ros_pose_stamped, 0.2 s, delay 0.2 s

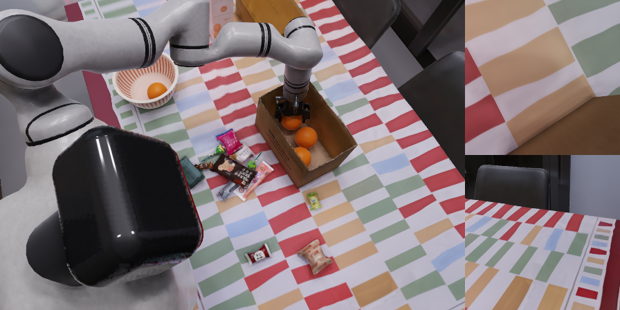R 335 -401 150, 74 35 -57, 41 -91 -2, 62. L 456 250 56, 14 1 -99, 88 -47 12, 59. Camera 130 -93 829, 15 36 -92, 92 -38 0
right_pose: {position: {x: 0.3353, y: -0.4005, z: 0.1504}, orientation: {x: -0.868, y: -0.181, z: -0.449, w: 0.108}}
right_gripper: {position: 0.0620}
left_pose: {position: {x: 0.4564, y: 0.2499, z: 0.0560}, orientation: {x: 0.854, y: 0.515, z: 0.063, w: 0.033}}
left_gripper: {position: 0.0590}

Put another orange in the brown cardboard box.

left_pose: {position: {x: 0.4595, y: 0.2508, z: 0.0464}, orientation: {x: 0.854, y: 0.516, z: 0.063, w: 0.033}}
left_gripper: {position: 0.0185}
